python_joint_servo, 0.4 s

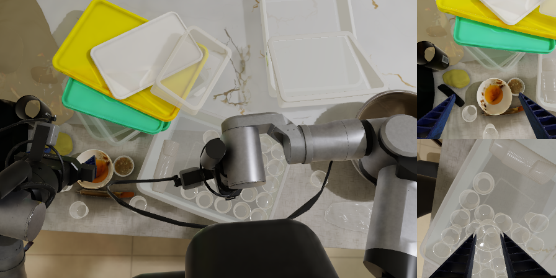R joints -79 -41 69 -116 -77 83 -98, 275 -16 106, -4 18 -98, 98 18 0, 40. L joints -3 39 26 -138 53 101 86, 346 324 174, 55 -14 -82, -26 -97 -1, 103. Camera 140 23 1068, 23 -2 -97, -8 -100 0
right.servo_j([-1.373, -0.708, 1.208, -2.024, -1.338, 1.450, -1.710])
right.gripper.move(0.040)
left.servo_j([-0.058, 0.673, 0.452, -2.414, 0.921, 1.769, 1.505])
left.gripper.move(0.103)

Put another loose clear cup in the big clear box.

right.servo_j([-1.396, -0.498, 1.224, -1.781, -1.291, 1.458, -1.755])
right.gripper.move(0.038)
